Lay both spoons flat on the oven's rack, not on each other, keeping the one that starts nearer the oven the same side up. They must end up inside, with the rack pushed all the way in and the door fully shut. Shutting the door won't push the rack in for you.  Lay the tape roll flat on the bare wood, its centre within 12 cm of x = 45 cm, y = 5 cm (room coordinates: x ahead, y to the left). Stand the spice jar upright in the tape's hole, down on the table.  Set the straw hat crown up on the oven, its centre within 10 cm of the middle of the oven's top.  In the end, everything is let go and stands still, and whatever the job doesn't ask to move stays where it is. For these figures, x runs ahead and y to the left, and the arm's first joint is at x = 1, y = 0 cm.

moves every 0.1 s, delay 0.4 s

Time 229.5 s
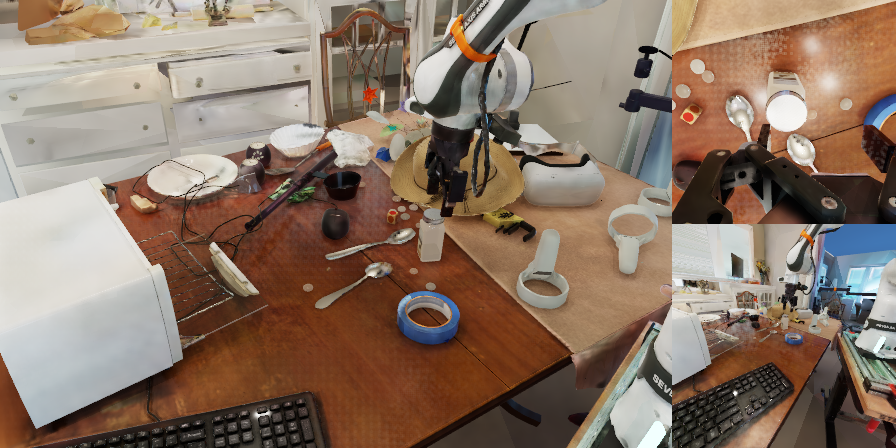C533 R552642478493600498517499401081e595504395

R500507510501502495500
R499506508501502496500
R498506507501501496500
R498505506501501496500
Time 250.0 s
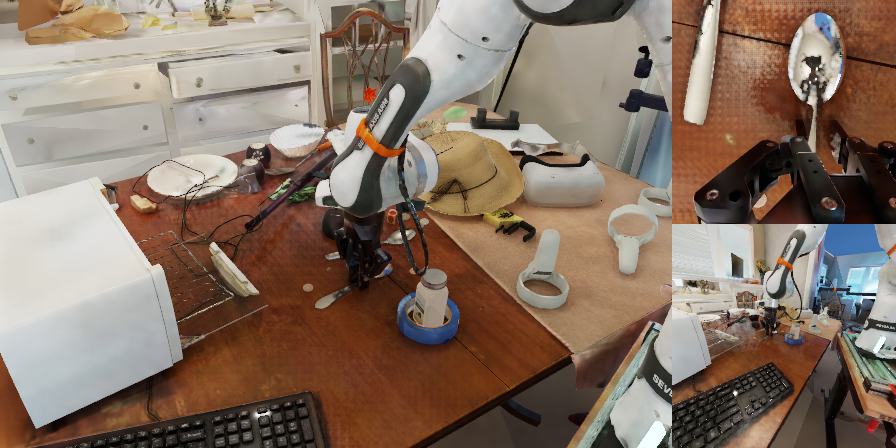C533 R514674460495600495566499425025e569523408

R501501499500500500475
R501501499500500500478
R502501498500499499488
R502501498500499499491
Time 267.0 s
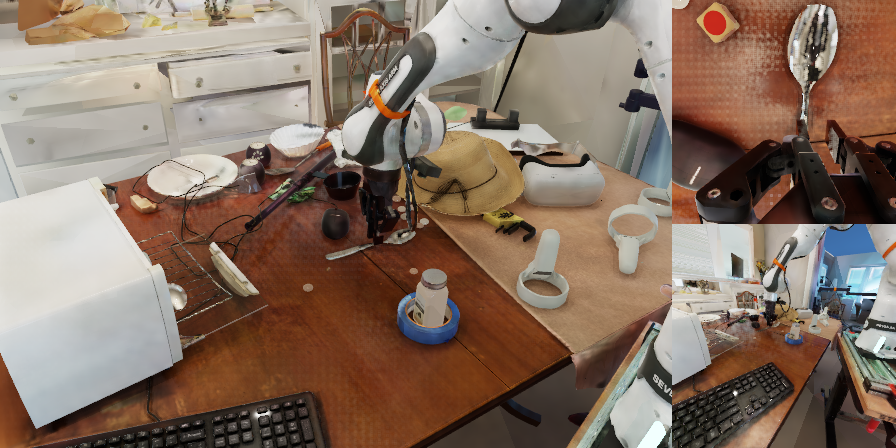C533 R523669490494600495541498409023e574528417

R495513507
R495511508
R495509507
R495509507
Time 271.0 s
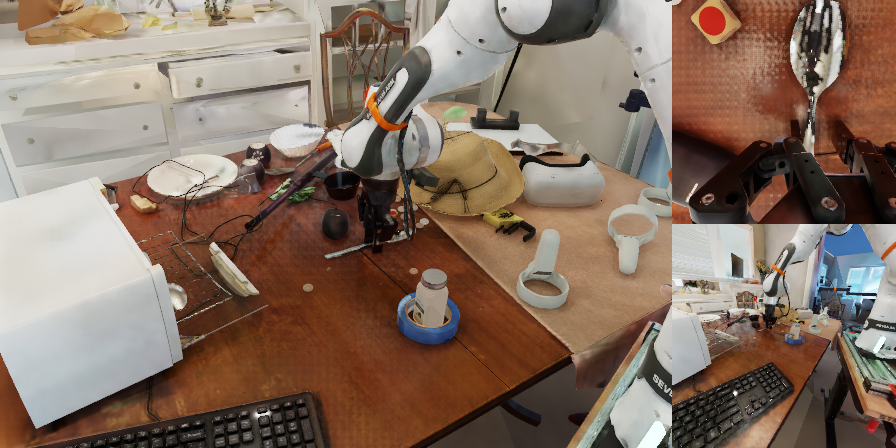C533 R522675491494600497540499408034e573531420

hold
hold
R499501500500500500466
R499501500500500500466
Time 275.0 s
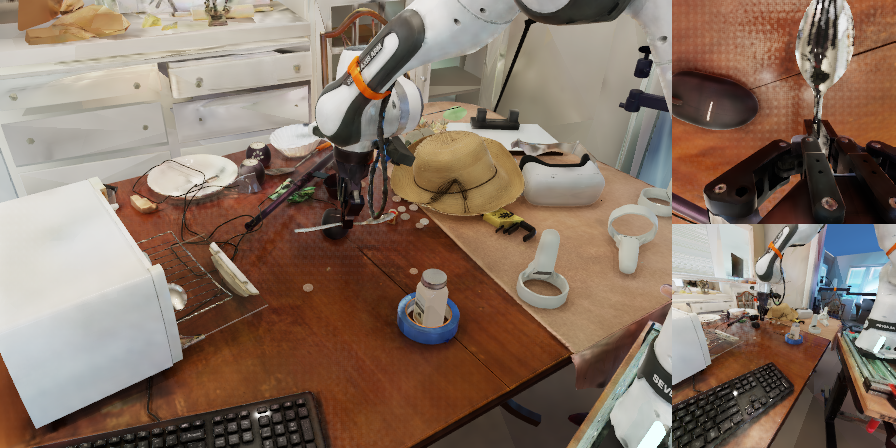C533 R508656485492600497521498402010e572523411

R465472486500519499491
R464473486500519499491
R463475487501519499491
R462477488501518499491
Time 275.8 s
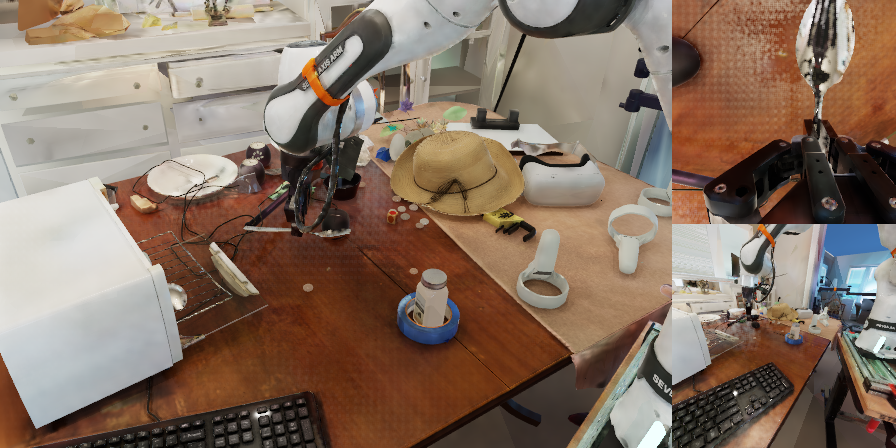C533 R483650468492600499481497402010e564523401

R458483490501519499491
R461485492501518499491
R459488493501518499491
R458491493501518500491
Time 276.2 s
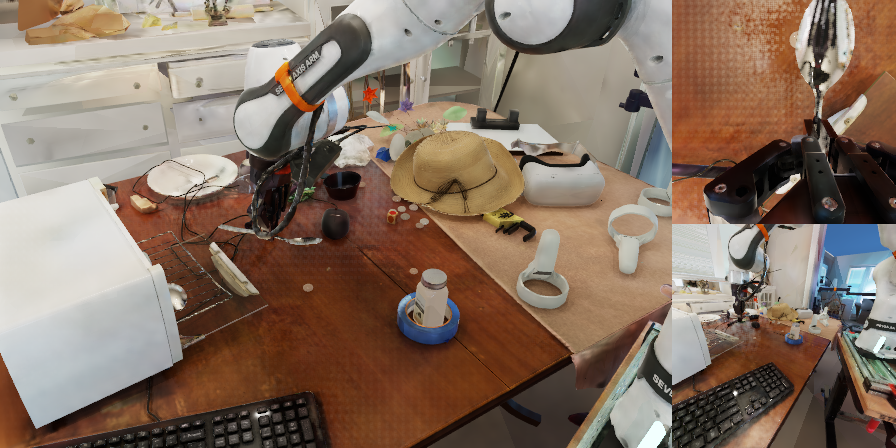C533 R471647461492600500463497407010e559526398

R463492496501516500491
R461494496500516500491
R459495496500517499491
R462494498500516499491
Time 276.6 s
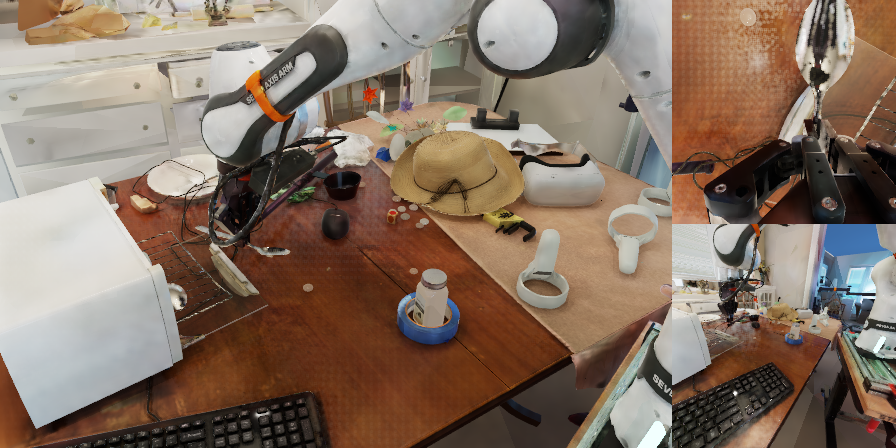C533 R460647455492600501448496415010e554529395

R462496498501515500491
R465497499501514500491
R469497501501512500491
R475495503501510500491
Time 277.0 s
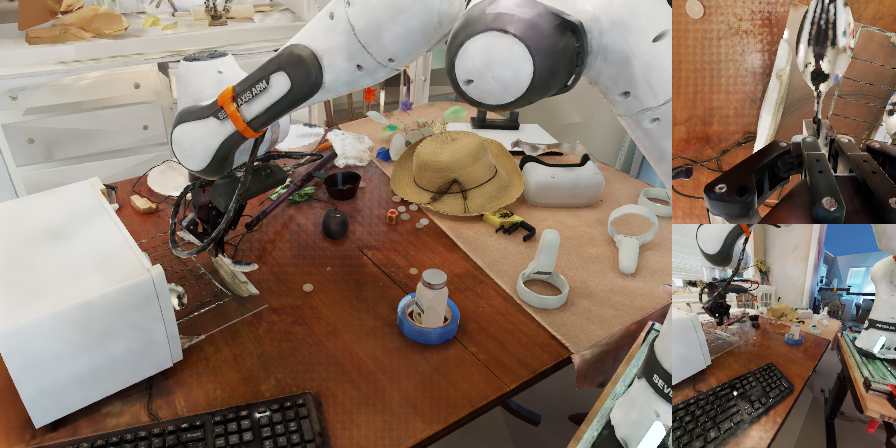C533 R448649450492600501433496426010e548537393

R483496507501506500491
R490497509501504500491
R495497511
R497495511
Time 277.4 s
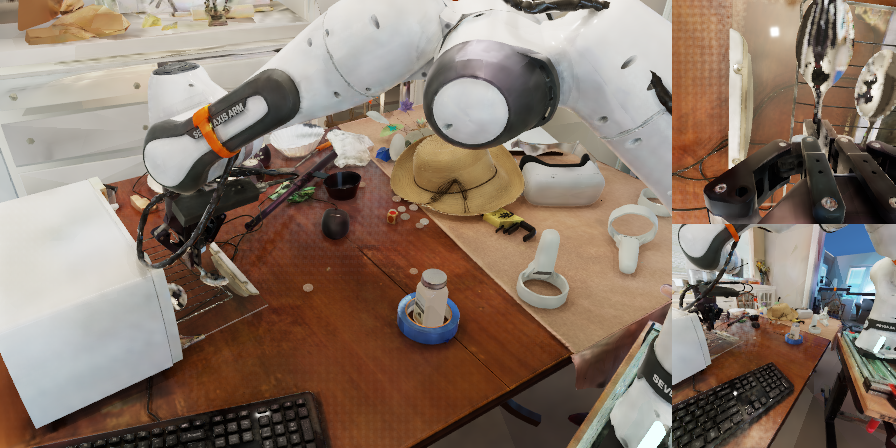C533 R439652446493600502424496435010e543545392

R498493510
R498492510
R499495510
R499497510
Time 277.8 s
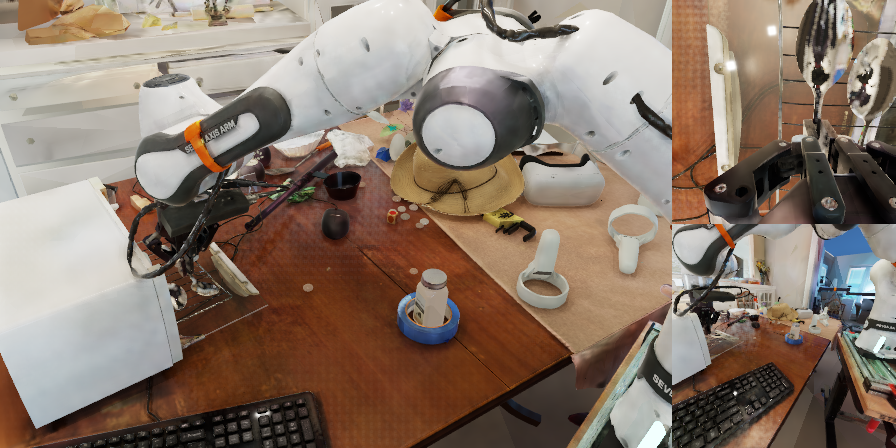C533 R436656446493600502422496438010e541550392

R499497510
R499497510
R499497510
R499497510
R499497510
R499497510
R499497510
R500497510
R500497510
R500497509
R500498509
R500498507
R500497504
R501497501
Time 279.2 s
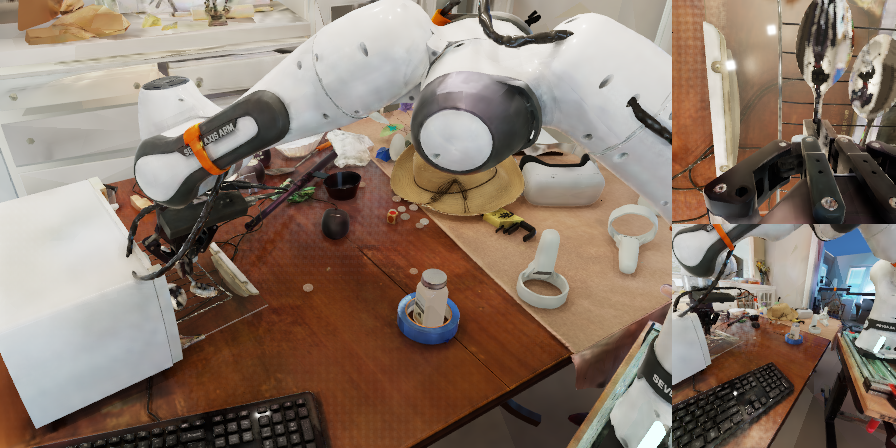C533 R436657446493600502421496439010e541551392

R501497500
R501497499
R501497499
R501497499
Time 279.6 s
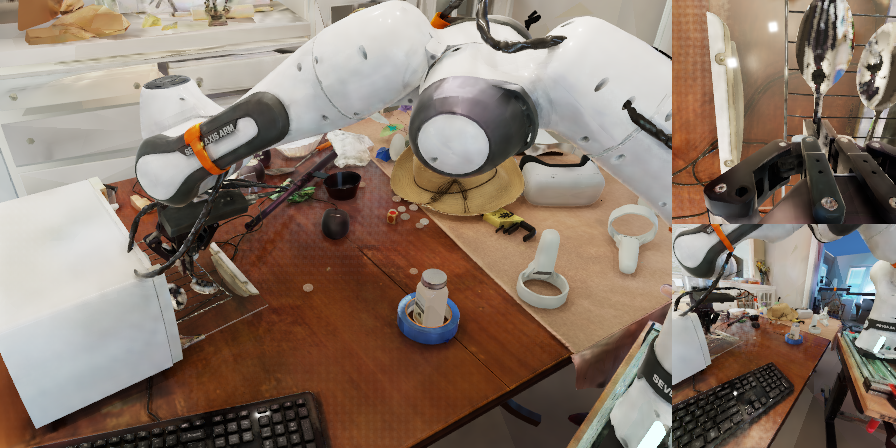C533 R435657448493600503421496439010e540553393

R501497499
R501497499
R500497499
R500497499
R500497499
R500497499
R500497499
R500498499500500500514
R500498499500500500513
R500498499500500500513
R501499499
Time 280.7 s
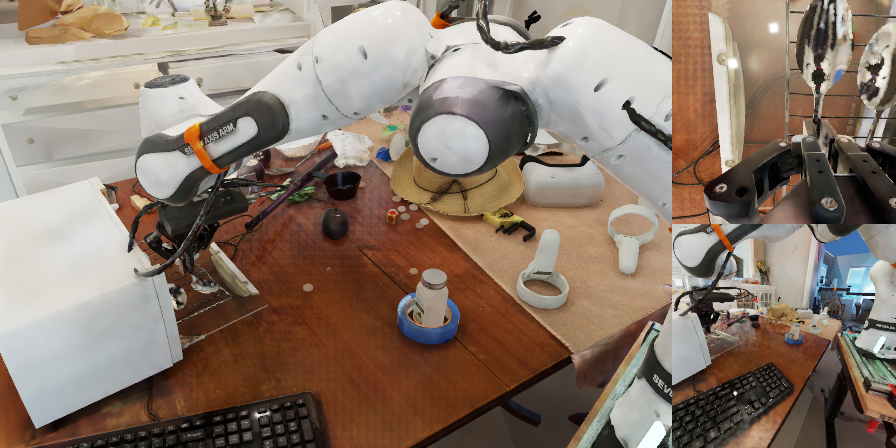C533 R436657448493600503421496439010e540553393

hold
hold
R501501499
hold
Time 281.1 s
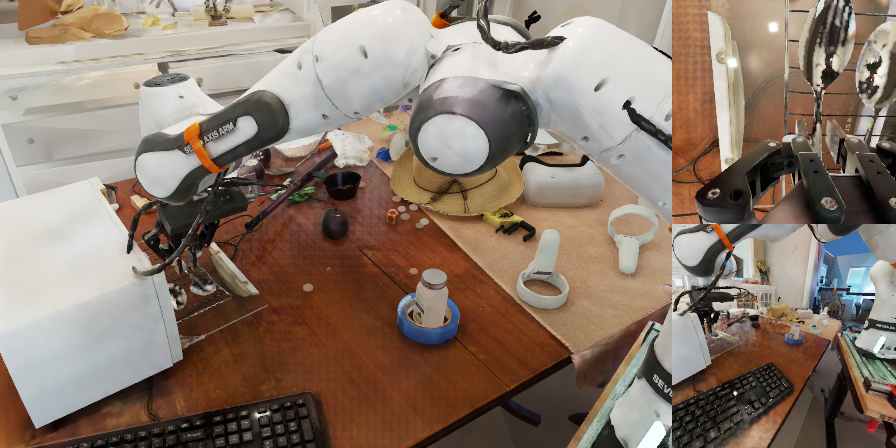C533 R435656449493600503421496439023e540553393

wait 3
R507488502497500504500
R513475505494500507500
R521478509488501514500
R528484511484500518500
R534495512481500521500
R537502511481500522500
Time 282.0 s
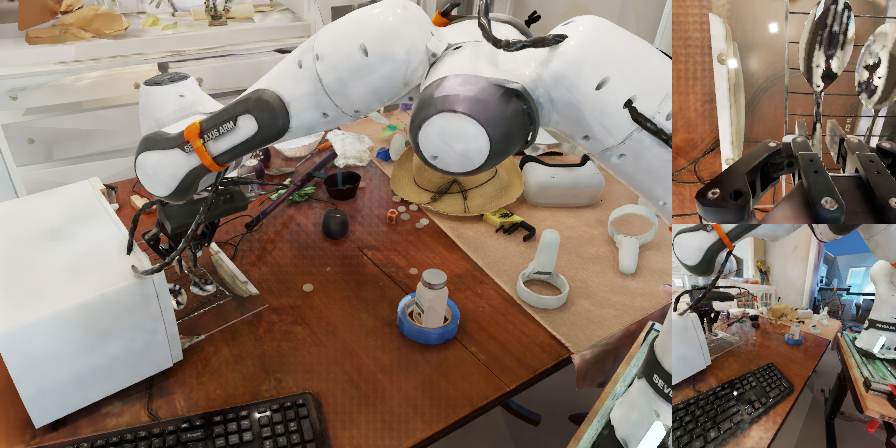C533 R436655449492600503421496439023e541551394

R531508508482500523491
R525511505483500523491
R514518501484500523480
R505523500485501523487
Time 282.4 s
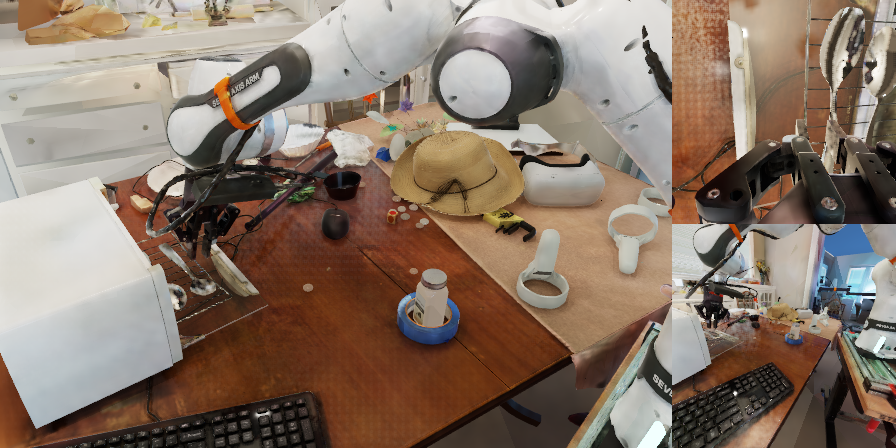C533 R442651452477596487422474443023e548542400

R492522497489501518489
R482520496493502514500
R471515492497502509500
R461508489500502507500
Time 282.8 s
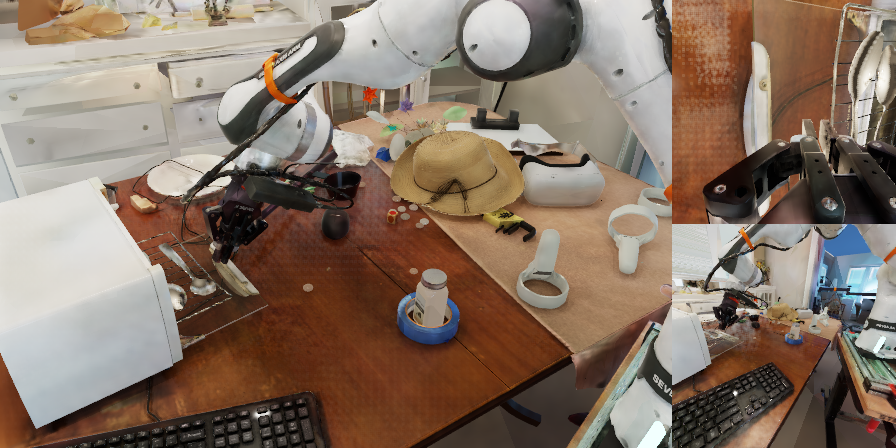C533 R450655453460587470429450451011e557539410

R454504488501502505500
R451504487502502504500
R449504486501503503500
R450505487501504502500
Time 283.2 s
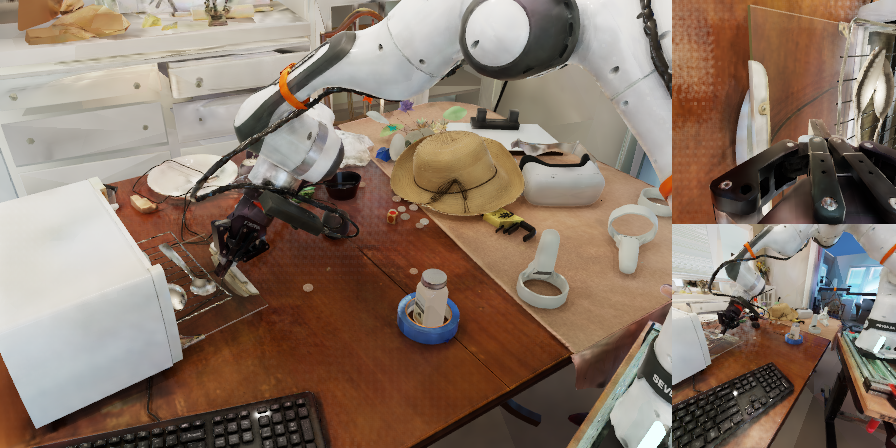C533 R448660448449576460437435458001e559543417

R460506494501504502500
R465507498501504502500
R470507501501504501500
R474507504502504501500
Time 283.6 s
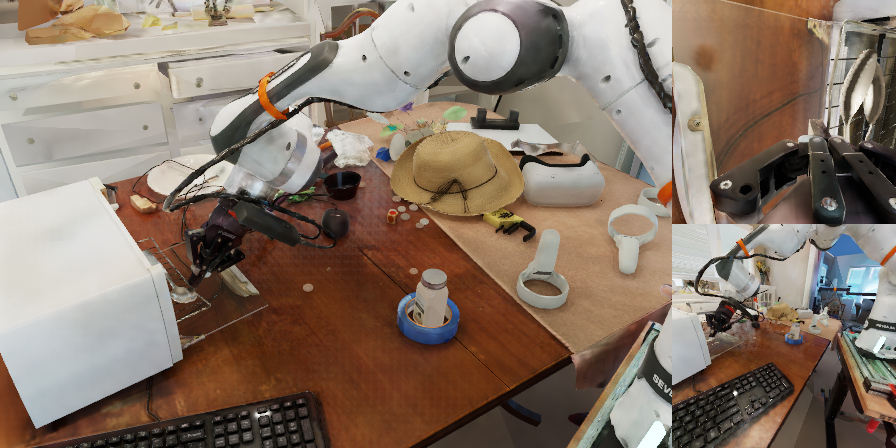C533 R437659440448575459439434457000e555546414

R475507505502503501500
R477507506502503501500
R479507507502503501500
R483507509502503500500
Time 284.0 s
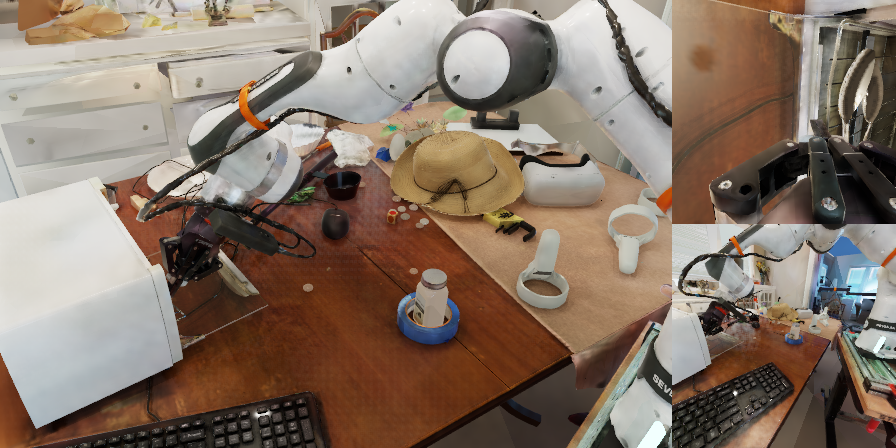C533 R429659434447574459439433458000e551550411

R484507509502503500500
R485507509502503500500
R485507508502503500500
R485508508502503500500
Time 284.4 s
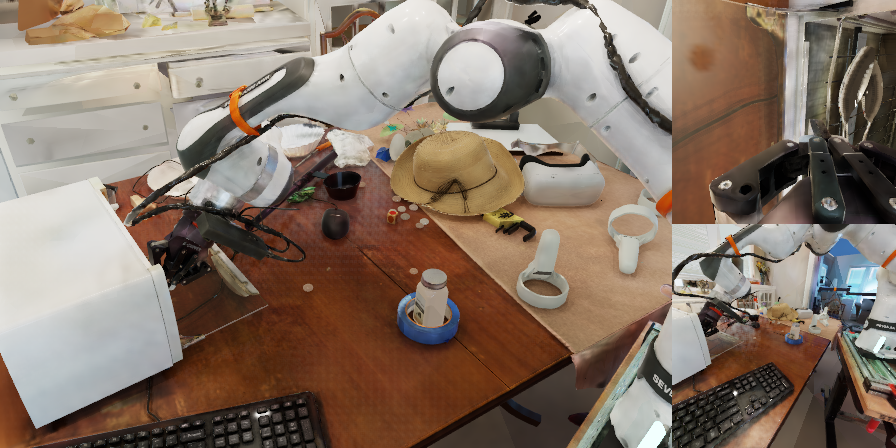C533 R425659432446574459440432458001e549552410

R485508508502503500500
R487507509502503500500
R488506508502503501500
R488506508502503501500
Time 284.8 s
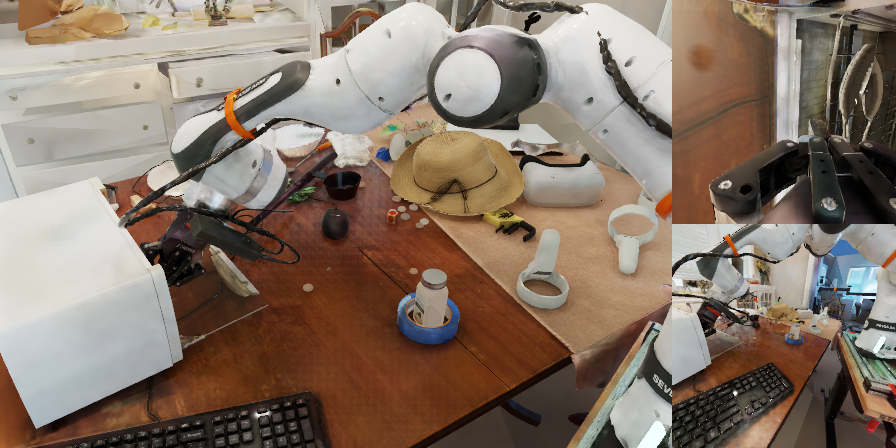C533 R423659431446574459439432458000e548554409

R488505507502503501500
R488505507502503501500
R488505507502503501500
R489505507
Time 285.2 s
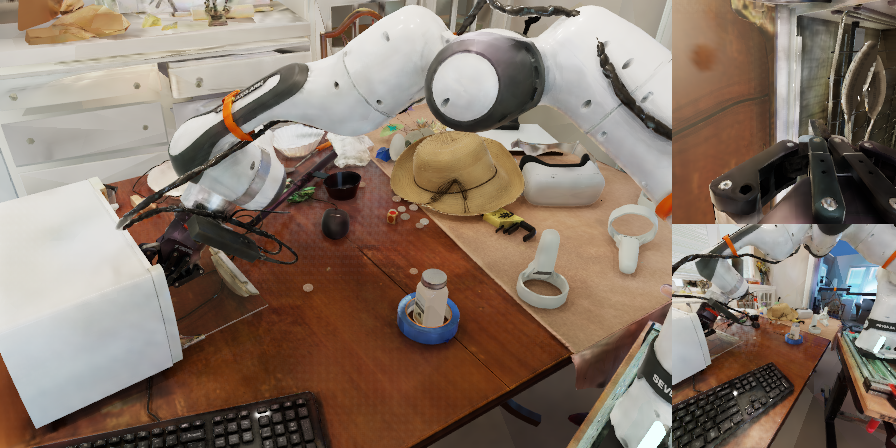C533 R422660431447574459439433458000e548554409

R491503504
R493501502
R495498501
R497496501
R498495501
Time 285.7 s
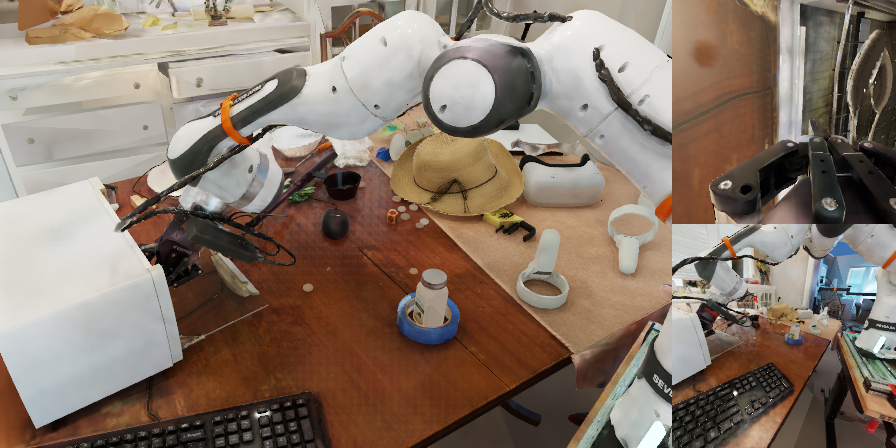C533 R421661432446575461438433458000e547556409

R499494501
R499494501
R499494501
R499494501
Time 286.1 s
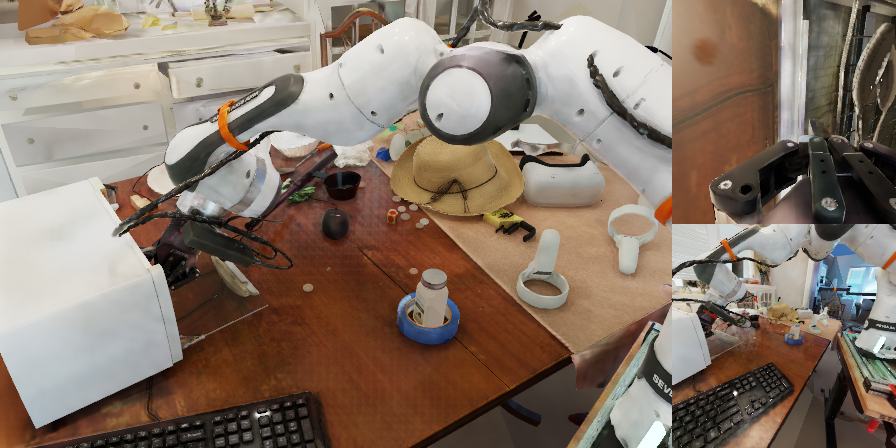C533 R419663432445575462438434458000e546558409

R499495501
R499495501
R499495500
R499495500
R499496499
R499496499
R513492504
R526488509
R538485513
R552488511499498500519
R565497508500497498519
R571505505500497497516
R575508498500497497540
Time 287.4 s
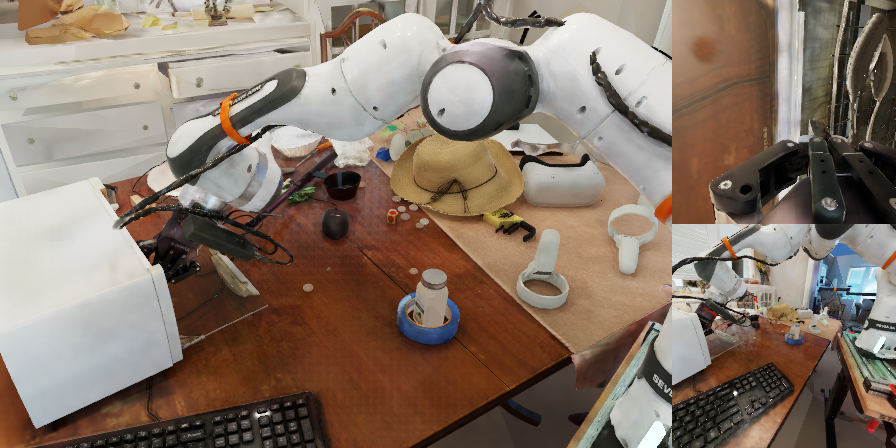C533 R419659435444574463438433459000e547556409

R576508493500497497538
R575508491501497497535
R576508490502498497540
R577507490502498497540
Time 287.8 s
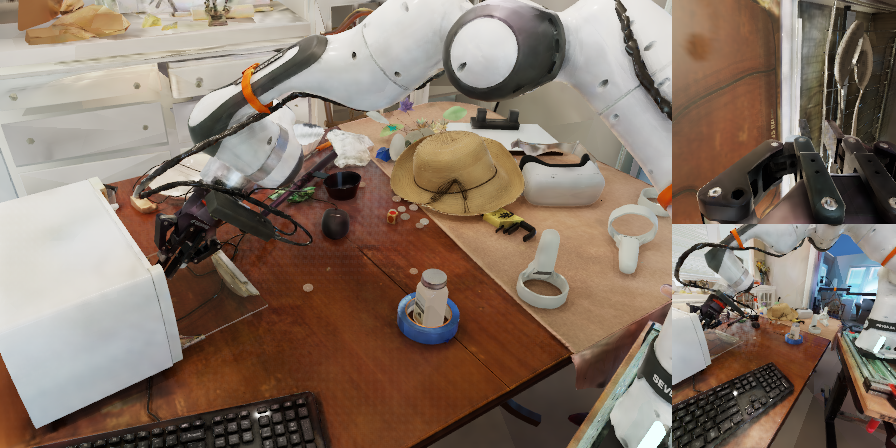C533 R429652440442573463439431460021e554546412

R576507490502498497539
R576513491502498497529
R575519491502498497520
R567522491502499498511
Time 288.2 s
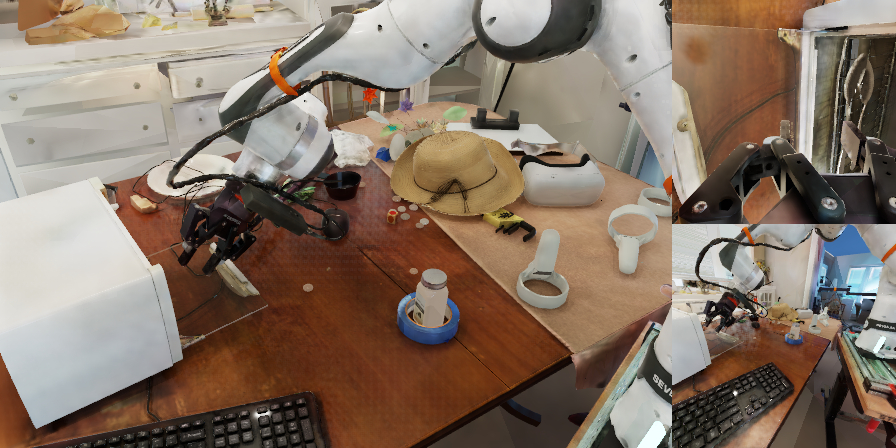C533 R443649440443572461440431460055e561535413

R551532491502499498500
R537538491
R527541492502499498500
R521541494
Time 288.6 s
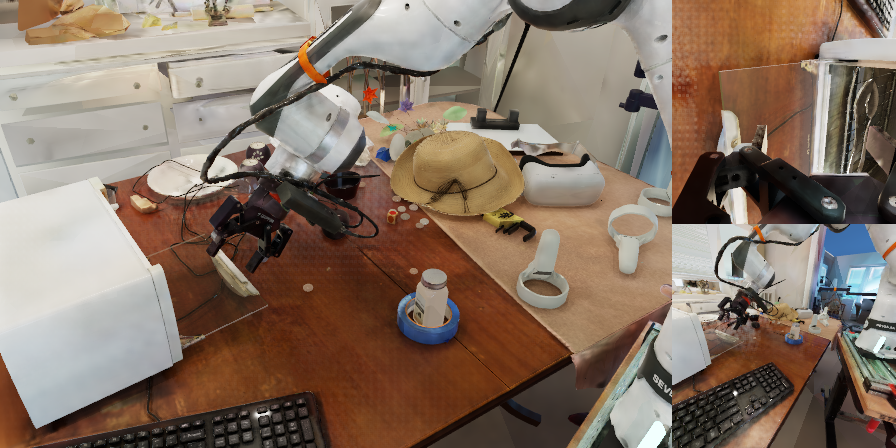C533 R457649439443573461439431460088e568527412

R518538496
R516536497
R513533497
R511531498
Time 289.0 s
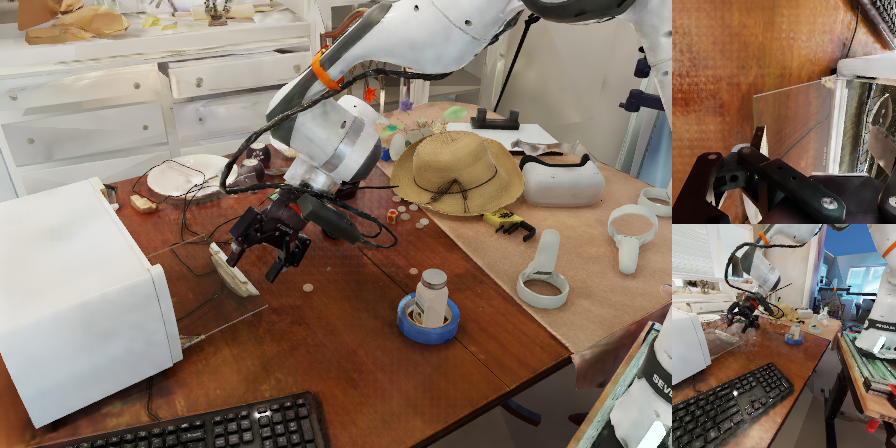C533 R464653437444573462439432460089e570526412

R510530498
R509529499
R509530499
R509528500
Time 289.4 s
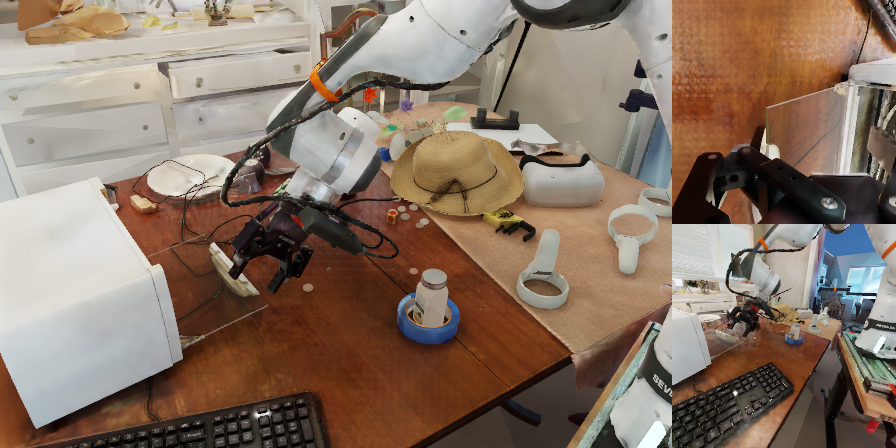C533 R465658436444573462439432460089e569528414

R510526500
R511524500
R512522501
R513522501
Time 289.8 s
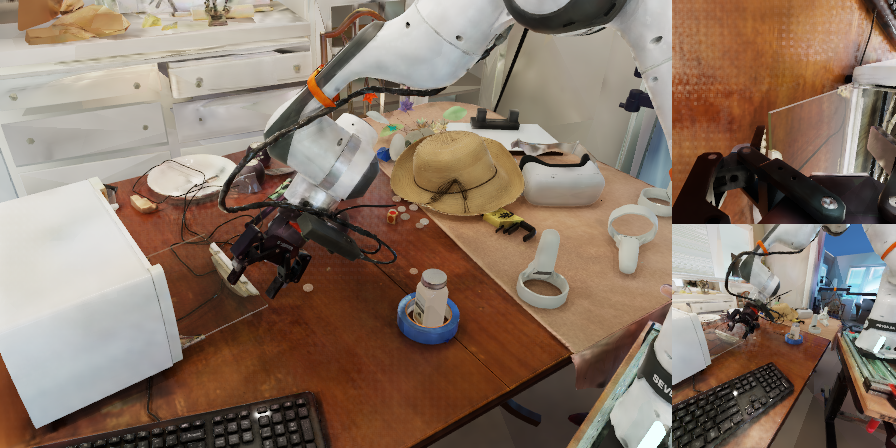C533 R464660435444573461439432460089e568530414

R512519500
R510514500
R507507500
R504500500
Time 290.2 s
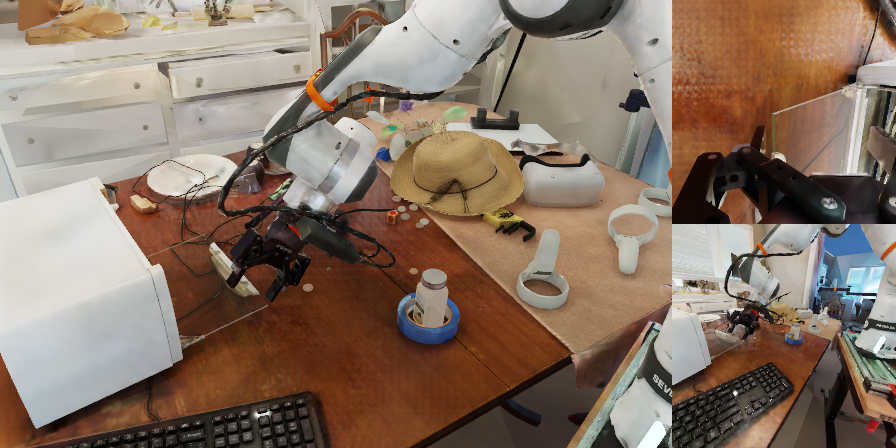C533 R464662435444573462439432459089e567531415

R502497500
R502496499
R502496499
R502496499
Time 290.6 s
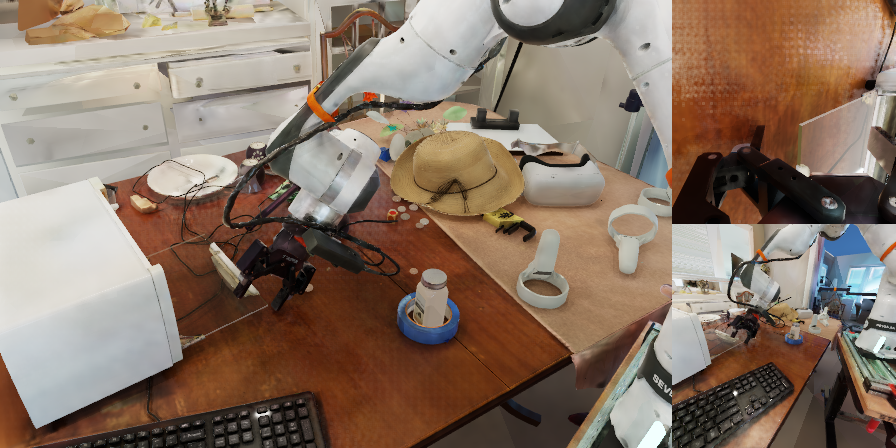C533 R466667435445574462439433458089e566533416

R502496499
R502497499
R502498499
R501499499
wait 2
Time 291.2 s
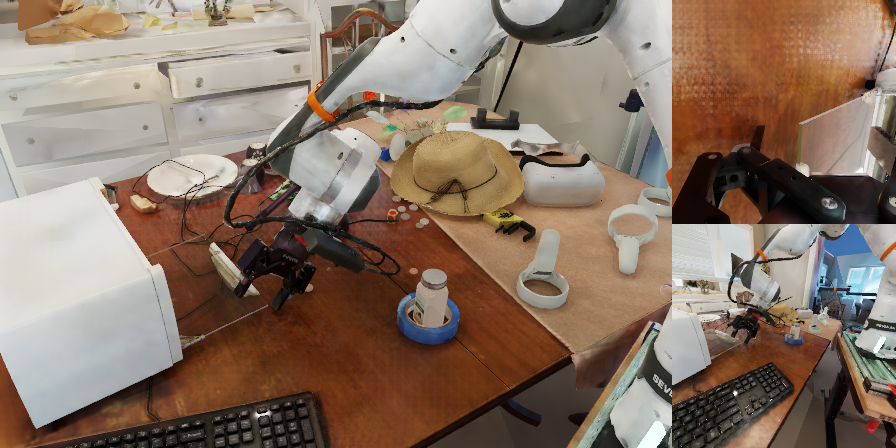C533 R466667435445574462439433458089e566533416

hold
R494500496
R488500492
R483500489
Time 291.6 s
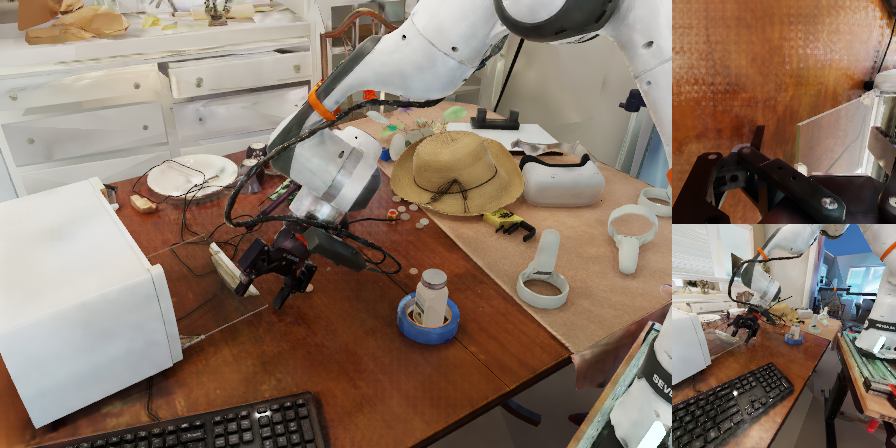C533 R466666435445574462439433458089e567532416

R479500488
R479500491
R481501494
R484495497
R486489499
R487477500
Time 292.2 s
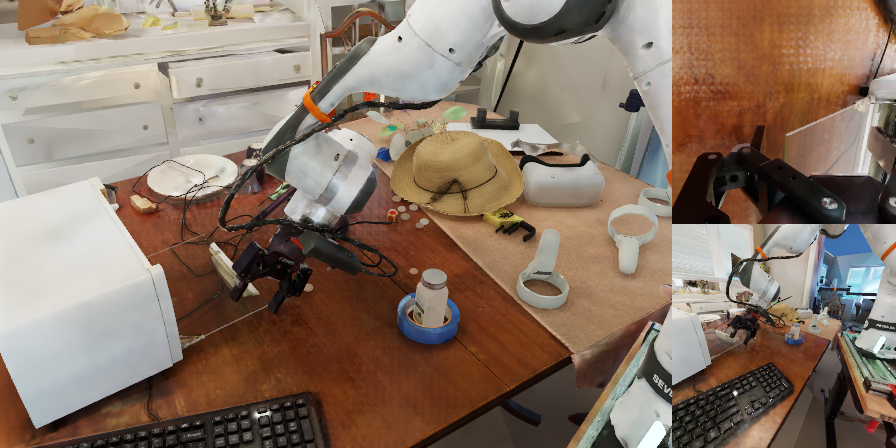C533 R465666432445574462439433457089e566532415

R487467499
R484454496
R480442493
R473432487
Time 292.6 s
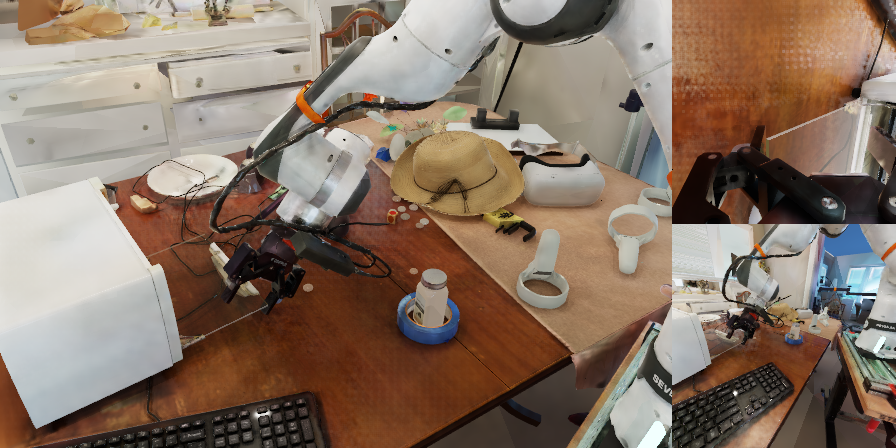C533 R462665430445575462439433457089e565532413

R467427482
R460430476
R455435471
R453446468
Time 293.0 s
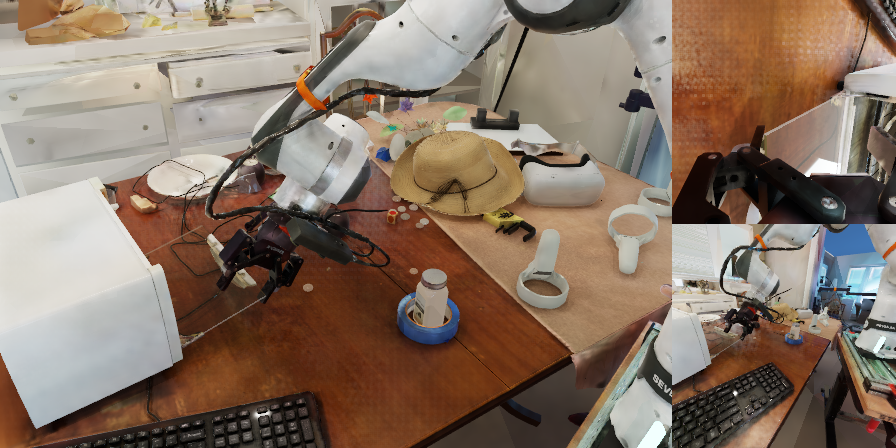C533 R460657430445575463438434458089e566527410

R451455467498498500500
R454467469497498499500
R456476472497498499500
R459483474497498499500
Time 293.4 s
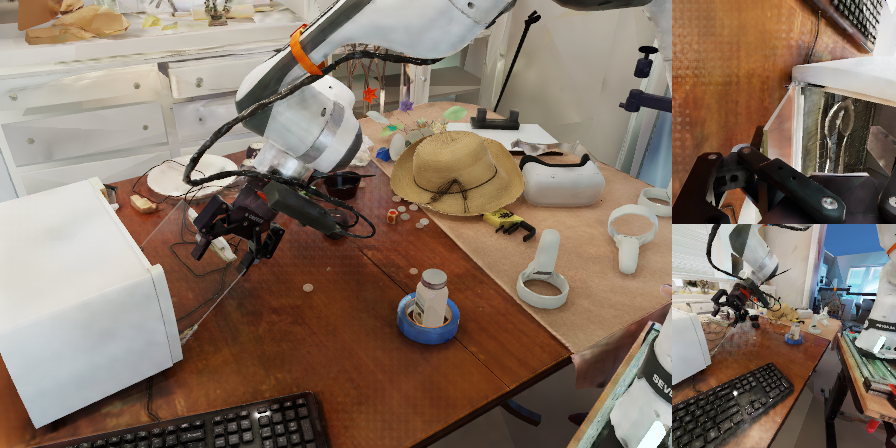C533 R452638426444575464438434458089e569520403

R461488477497499499500
R465492480497499499500
R468496483497499499500
R471499486
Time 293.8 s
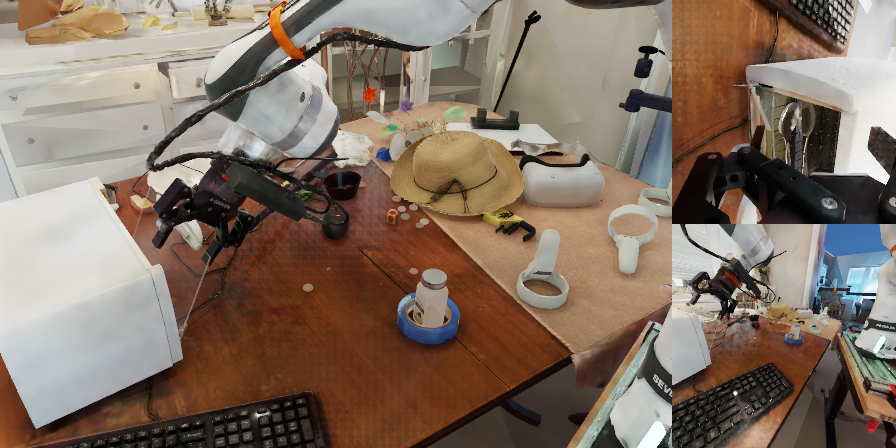C533 R441628418444575464439434457089e567518398

R473500488
R477502491
R479503492
R479503492
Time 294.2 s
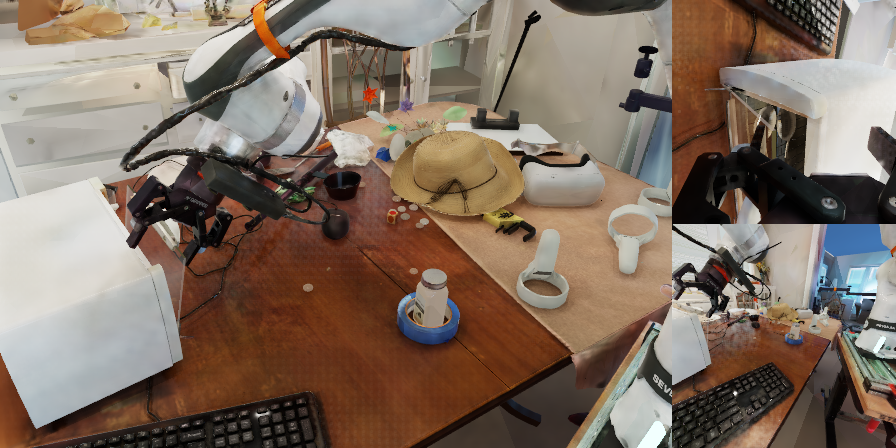C533 R435625413444575464439433457089e565519396

R479503492
R478504491
R479504492
R482504494
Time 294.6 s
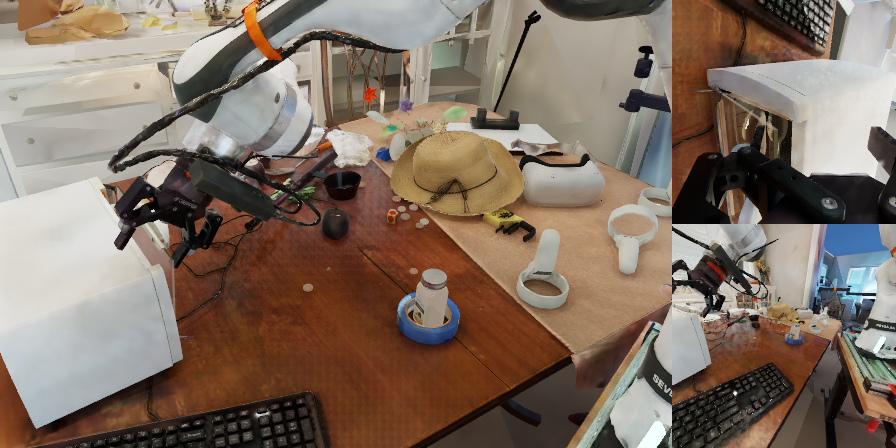C533 R432624411444574463439433457089e563521396

R484504496
R486505497
R487505498
R487505498
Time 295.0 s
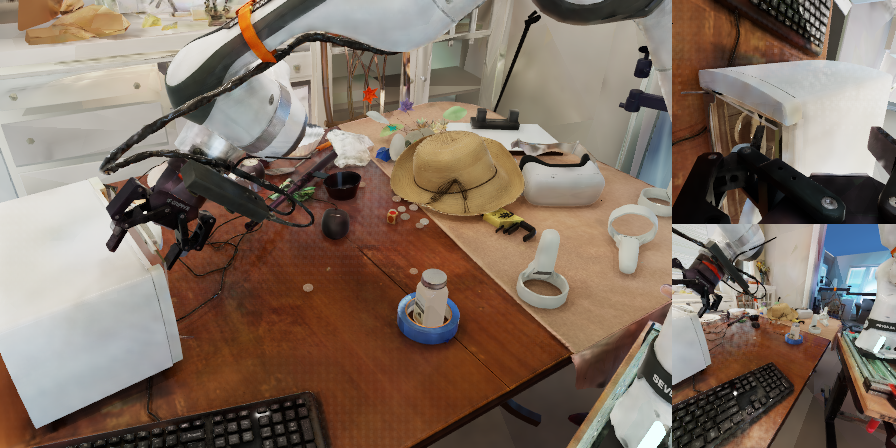C533 R430624409444574463439433458089e562521395

R488505498
R491504500
R494503501
R500500500
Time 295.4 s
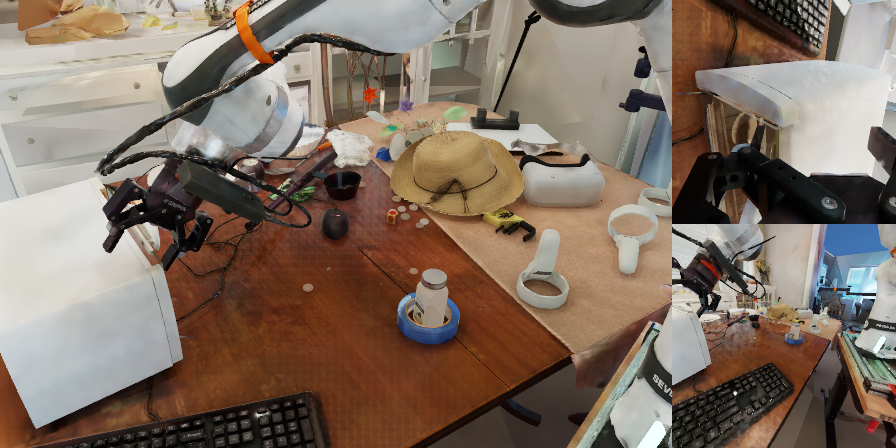C533 R429624409444574463439433458089e562522395

R500500500
hold
hold
R512498508
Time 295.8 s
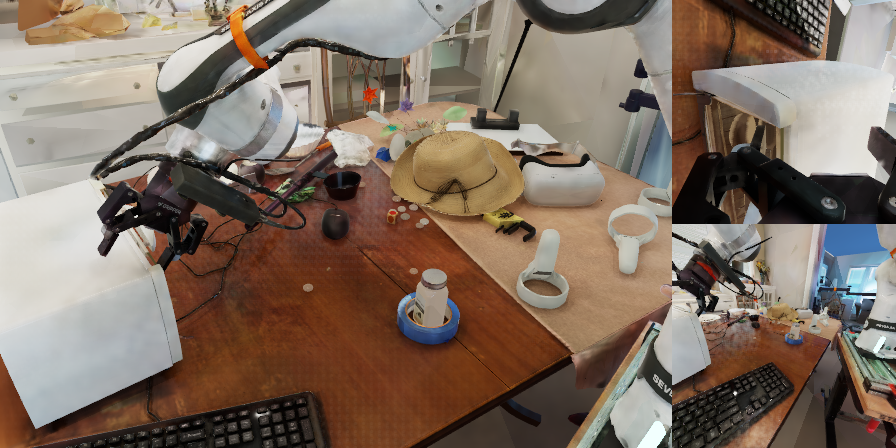C533 R427625408445575462438434458089e560523396

R524495517
R537493525
R537493523
R544491524501501501500
R548490522
R554490522502502501500
R547490516
